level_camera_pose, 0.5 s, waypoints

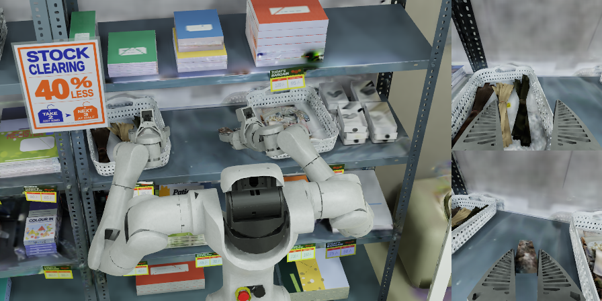R 10 1379 1816, -39 52 76, 89 0 46, 47. L -247 1324 1758, -11 47 88, 99 0 12, 109. Base. Camera 1451, 0 62 78, 100 0 0
R502845704461552576589500546047 L438831689489547588599500512109 B500500500

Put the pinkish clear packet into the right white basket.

R520836711466554577592501540015 L438831689489547588599500512110
